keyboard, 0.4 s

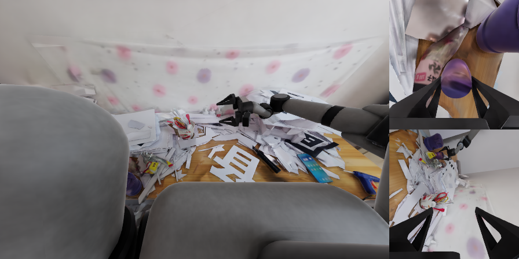R 121 306 409, -96 27 4, -26 -95 17, 89. L -395 544 238, 27 96 4, 15 0 -99, 59. Base. Camera 588, 0 71 70, 100 -1 0

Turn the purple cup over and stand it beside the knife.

L> d2 r40 w3 l1 x11
